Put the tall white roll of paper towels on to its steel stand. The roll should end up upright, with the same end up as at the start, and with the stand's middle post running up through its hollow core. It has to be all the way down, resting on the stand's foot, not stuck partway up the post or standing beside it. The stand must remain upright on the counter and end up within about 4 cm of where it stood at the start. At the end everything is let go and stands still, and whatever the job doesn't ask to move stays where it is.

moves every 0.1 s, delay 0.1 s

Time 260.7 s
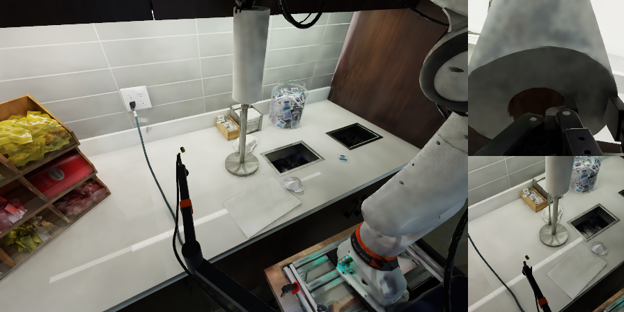C541 R507515427473590535424502435027e598523337

R500503492500495502490
R500503493500495502490
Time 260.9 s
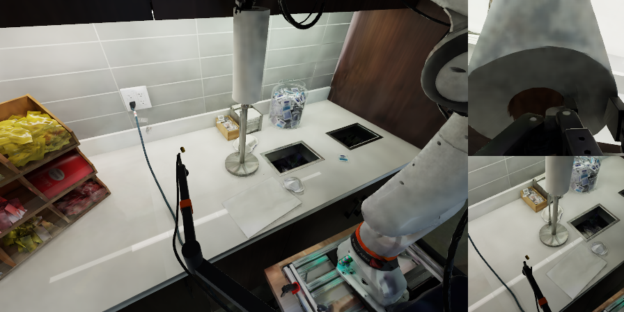C541 R507515426472590535424502435027e598523337

R501504494500497501490
R501507495
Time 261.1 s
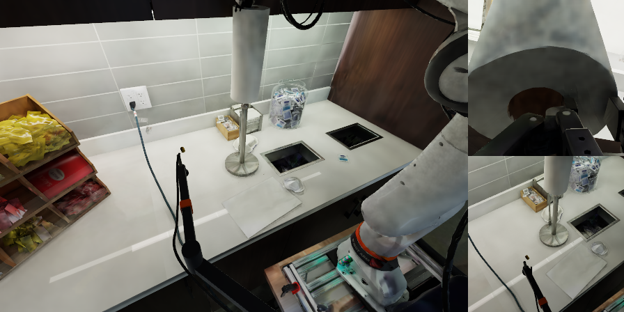C541 R507514426470589535426501433027e599522335

R500508497
R498508499
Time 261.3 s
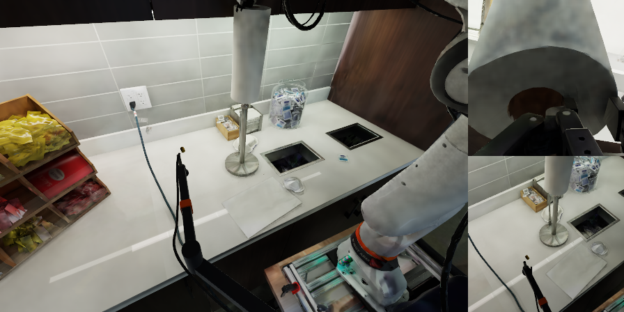C541 R508515425470589535426501433027e600522333

R498505501
R498502502
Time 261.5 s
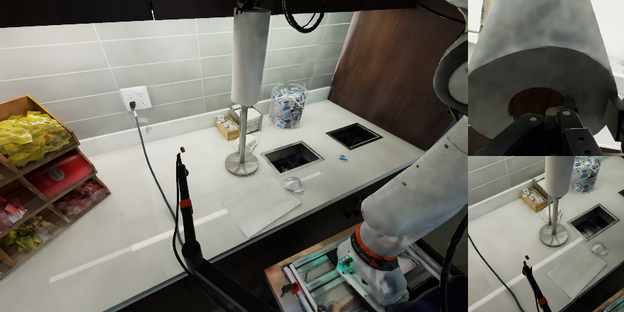C541 R508516424470589534426501432027e600522333

R499499501
R499497501
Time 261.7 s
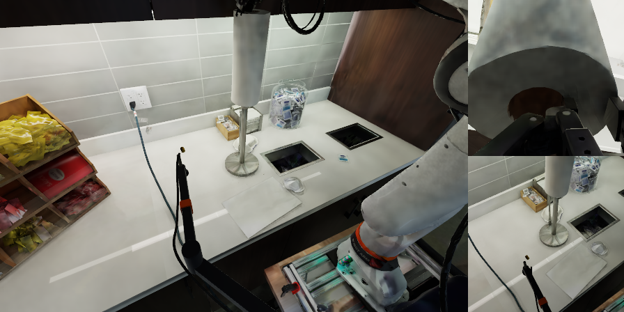C541 R508517425470589534426501432027e600522332

R498497500
R498497500
R498497500
R498497500
R498498500
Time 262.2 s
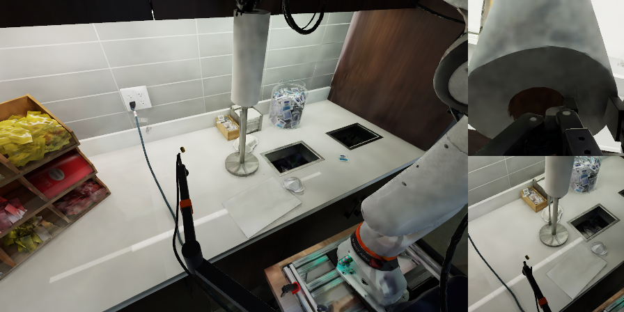C541 R508517425470589534426501432027e600522333

R498499500
hold
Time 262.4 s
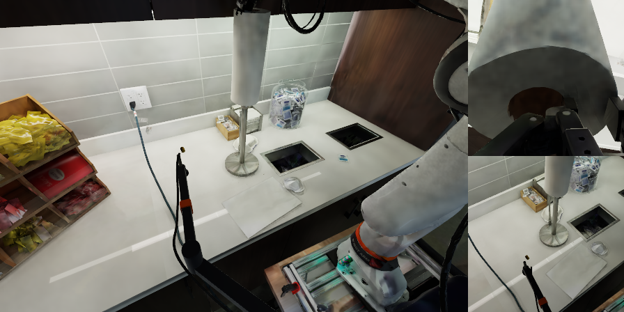C541 R508516425470589534426501432027e600522333

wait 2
R499501499
R501502498
R501504498
R501506498
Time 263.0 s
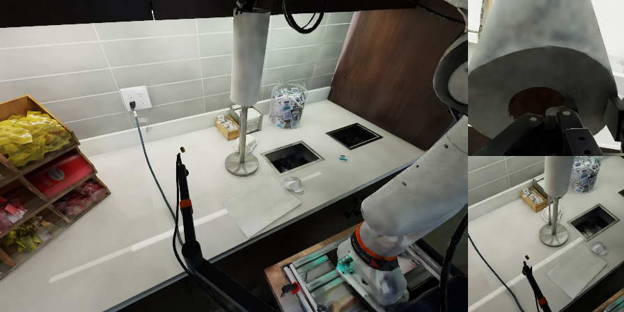C541 R507516425470589534426501432027e600522333

R502508499
R502510499
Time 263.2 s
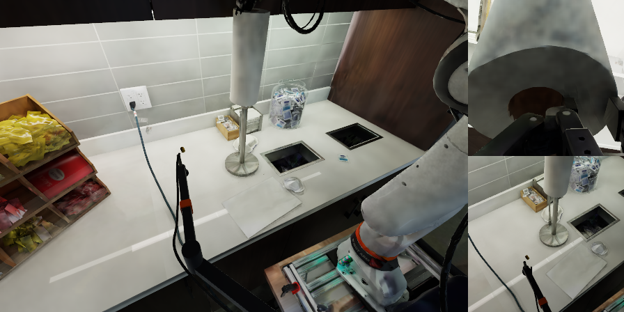C541 R507516424469589534427500432027e600522333

R503512500
R503512500
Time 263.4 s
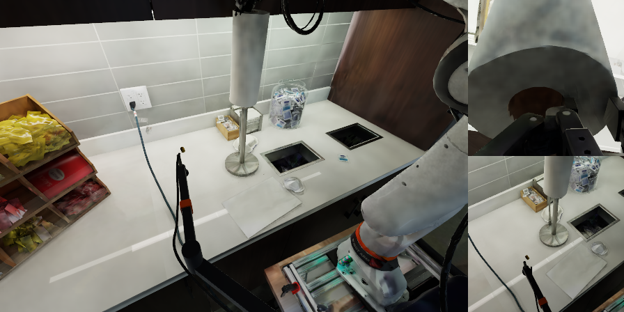C541 R507517424469589533427500432027e600522333

R504512500
R505511500
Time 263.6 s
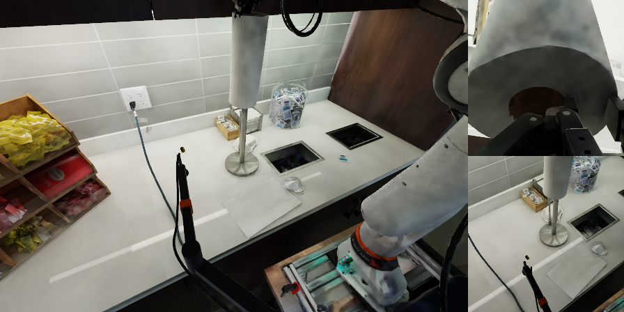C541 R506518424469590532427499432027e600522333

R506511499
R508511499
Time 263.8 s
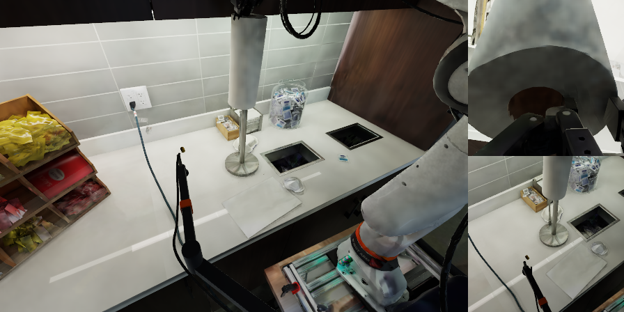C541 R506519425469590532427499432027e600522333

R509512498
R508514498
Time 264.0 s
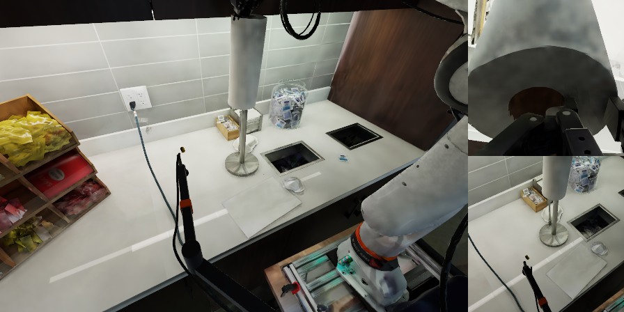C541 R506520425469589532427499431027e600522332

R508519499
R508524499
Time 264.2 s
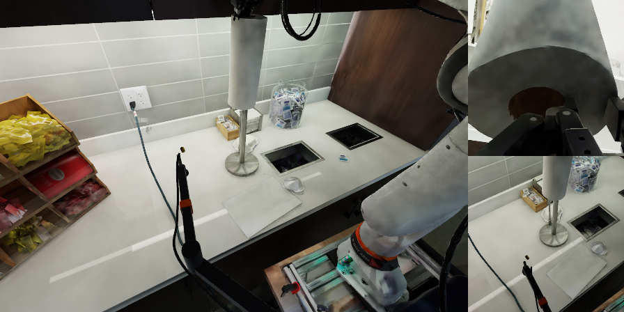C541 R506520424468589533427499431027e601521331

R507535500
R507546501
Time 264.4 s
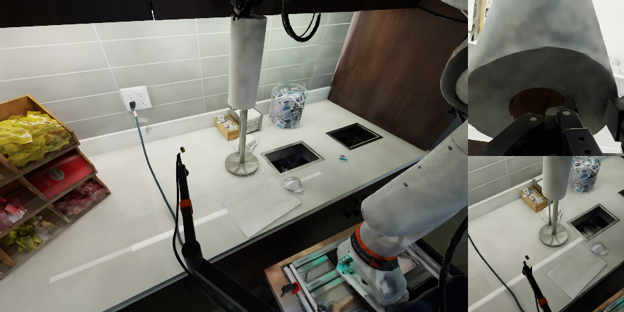C541 R505520424468588534427500431027e601521330

R505559501498502497490
R502562501499502497490
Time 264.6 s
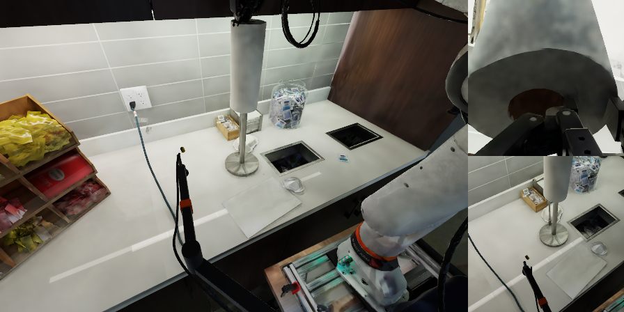C541 R505525425469589533427500431027e602521328

R503552499499502498490
R504548496500502498490
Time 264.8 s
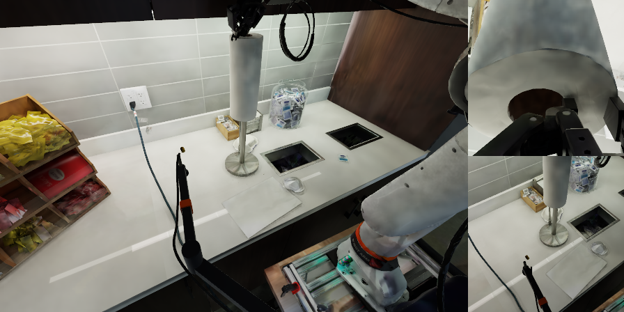C541 R504535427470590531427500432027e602521327

R504546494
R504546494501501499490
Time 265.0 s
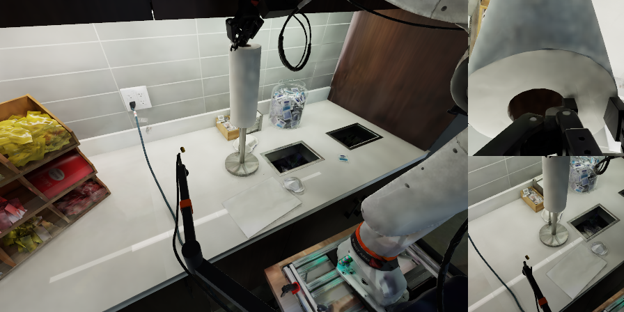C541 R503542427471591530427500432027e603521327

R505548493
R505550492
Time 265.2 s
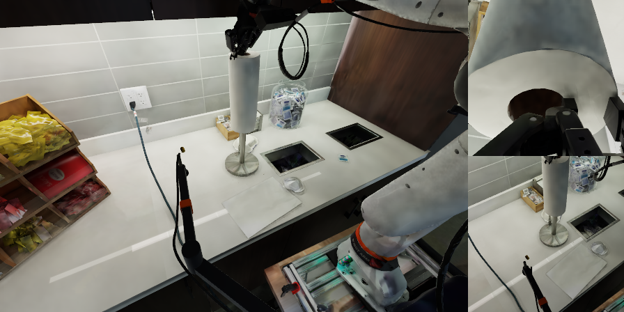C541 R503548428472591530427500432027e603521326

R506548492
R507549491
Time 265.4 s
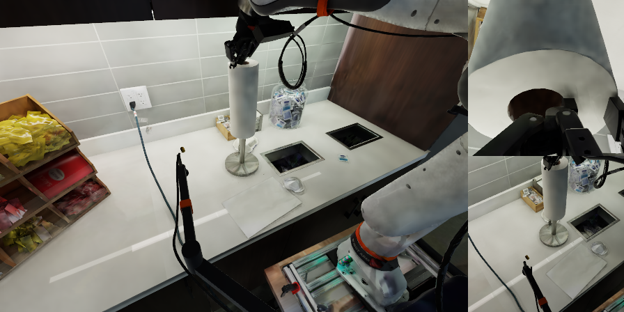C541 R503555428473592529427500432027e603521324

R507549491
R508547491
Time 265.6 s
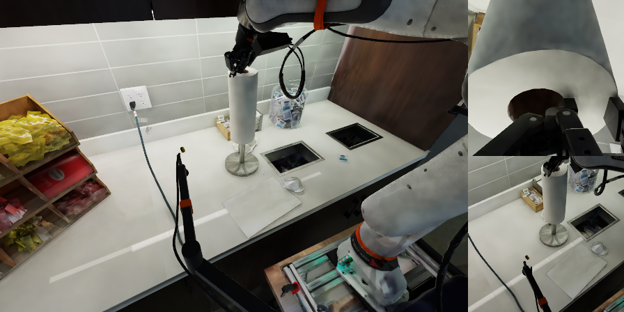C541 R502563428473592529427500432027e604521323

R508547491
R508548491
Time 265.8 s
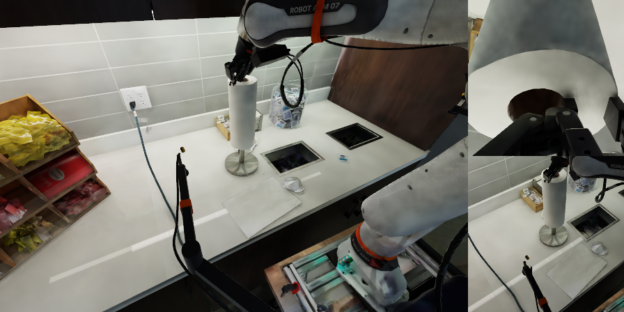C541 R502570428473592529426500432027e604521322

R507538491
R507533491
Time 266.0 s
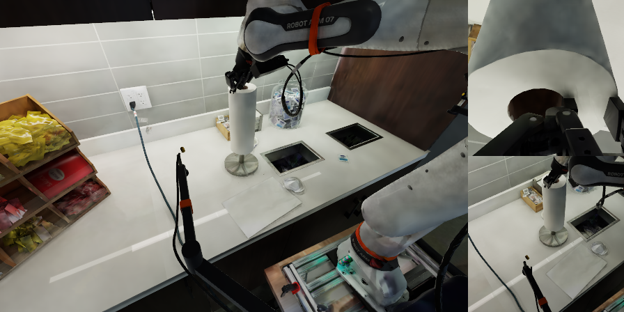C541 R503577428473592529426500432027e604521322

R507529491
R507526491
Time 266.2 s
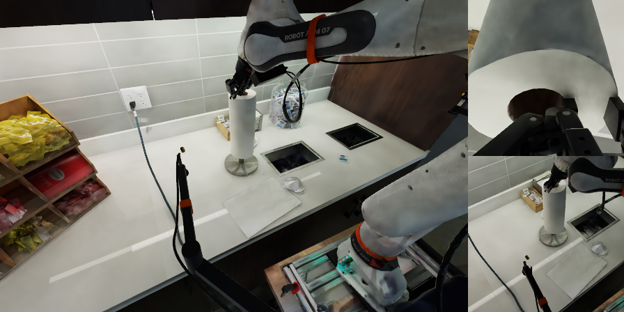C541 R503582428473592530426500432027e604521322

R506524491
R506522492
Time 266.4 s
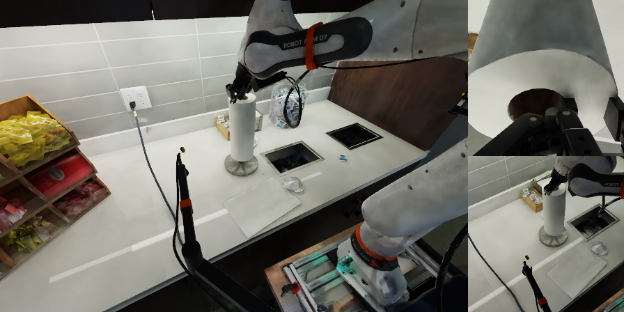C541 R503586427473591530427500432027e604521322

R506520492
R506515492
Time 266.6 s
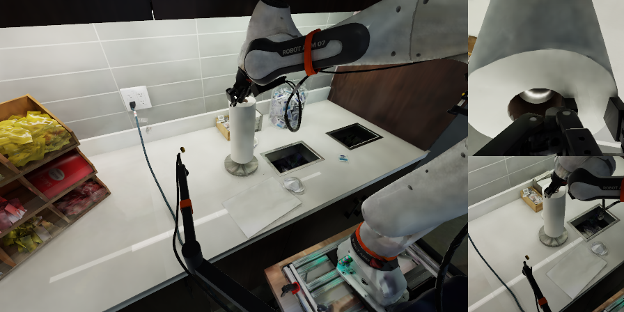C541 R503589427472591530427500432027e604521322

R505514492
R506514493
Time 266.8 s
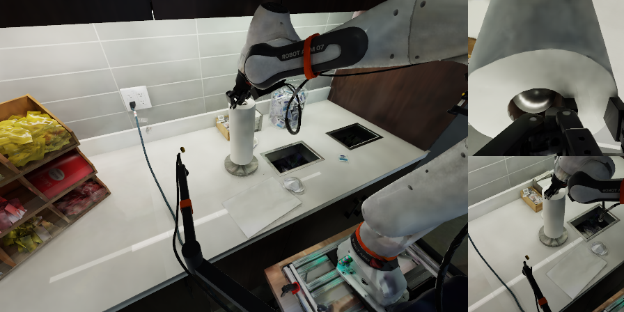C541 R503591427472591530427500432027e604521322

R507514494
R508513494
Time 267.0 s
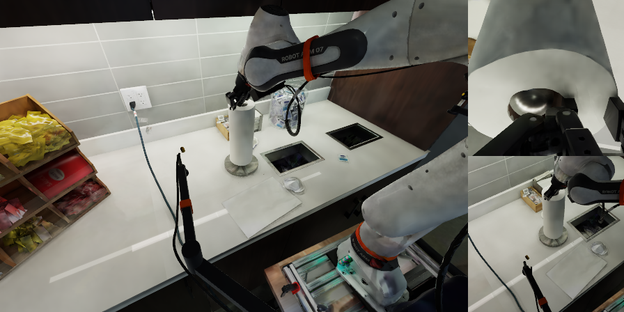C541 R502592427472591530427500432027e604521322

R508514495
R507514496
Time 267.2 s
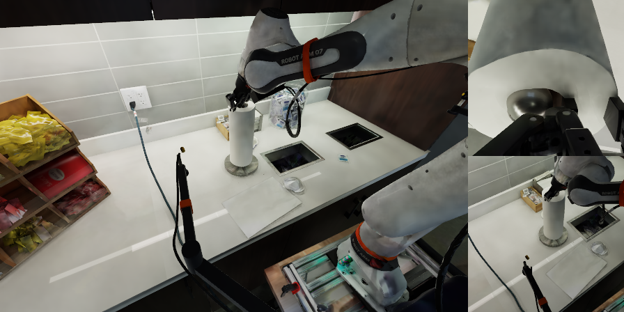C541 R503593426472591530427500432027e604521322

R507514496
R507512496
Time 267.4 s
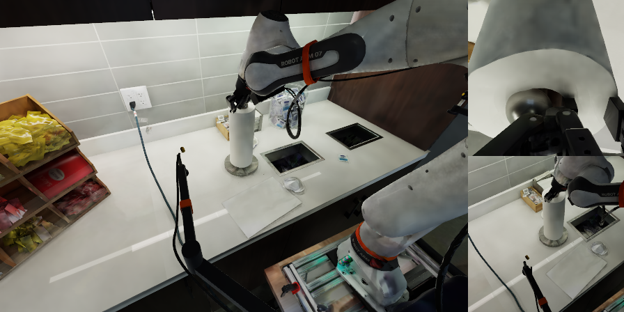C541 R503594426472591530427500432027e604521322

R506509497
R506507497
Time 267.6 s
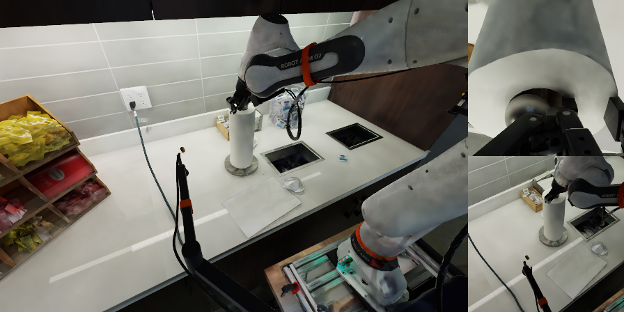C541 R503596426472591530427500431027e604521322

R506505497
R506505497
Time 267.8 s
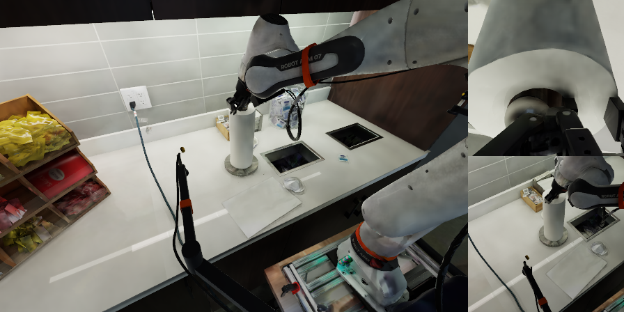C541 R503596426472591530427500431027e604521322

R506505497
R505504497
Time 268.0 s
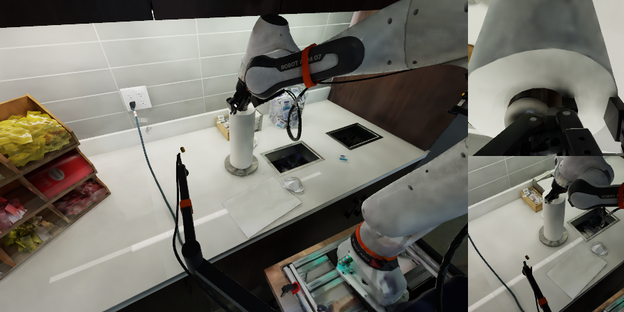C541 R503596426472591530427500431027e604521322

R505502497
R506502497
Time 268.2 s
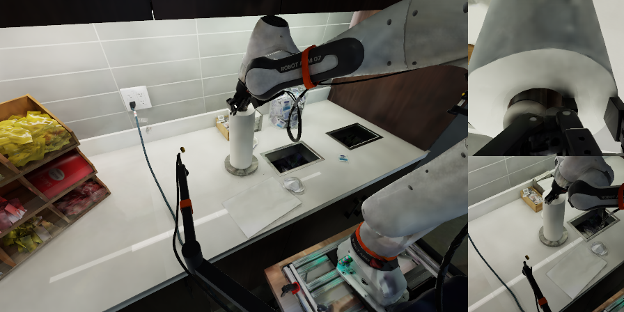C541 R503597426471591531427500432027e604521322

R506502497
R505501498
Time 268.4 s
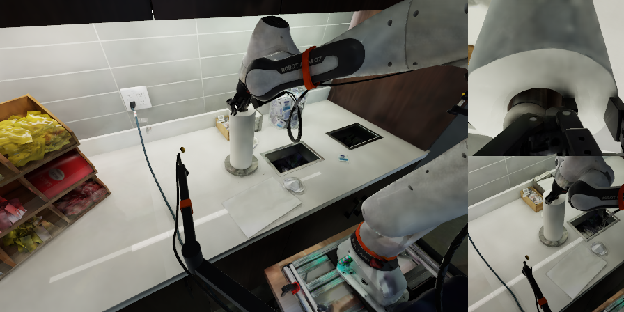C541 R503597426472591531427500432027e604521321

R503501499
hold
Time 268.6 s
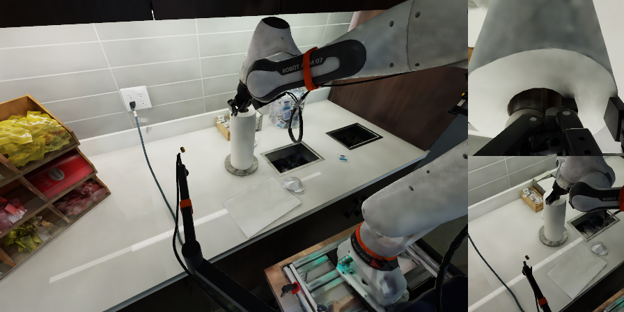C541 R504597425472591531426501432027e605521320

hold
R499498501
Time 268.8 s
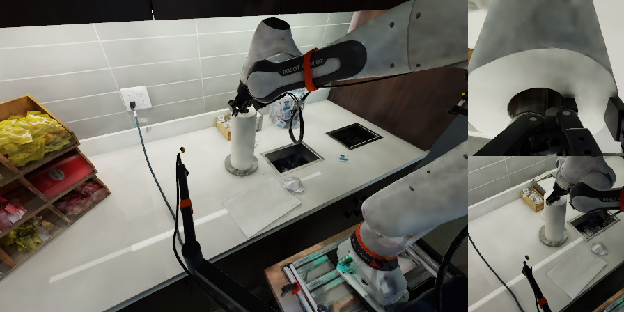C541 R504598425472591531426501432027e605521320

R499498501
R499498501
R499498501
R499498501
R499498501
R499498501
R498499499500500500514
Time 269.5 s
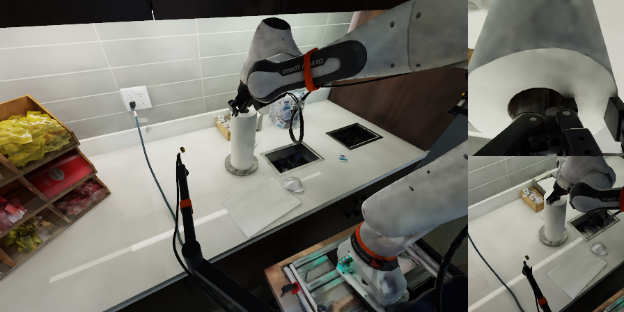C541 R505598425472591531426501433027e605521320

R497500498500500500508
R496500497500500500514
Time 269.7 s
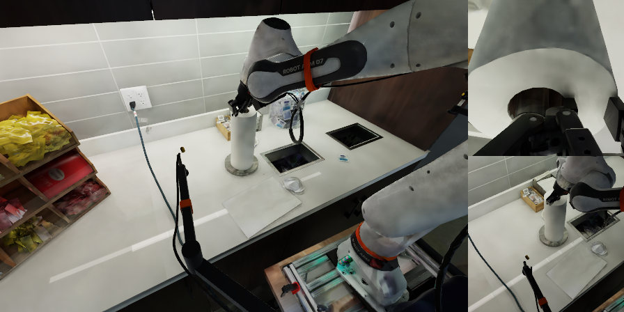C541 R505598425472591531426501432030e605521320

R496500496500500500507
R497500498
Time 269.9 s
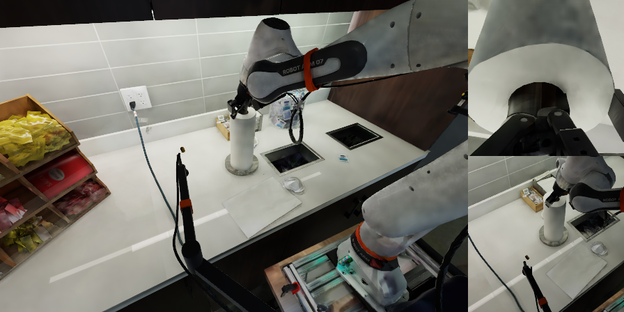C541 R504598425472591531426501432038e605521320

R497500498
R499495497
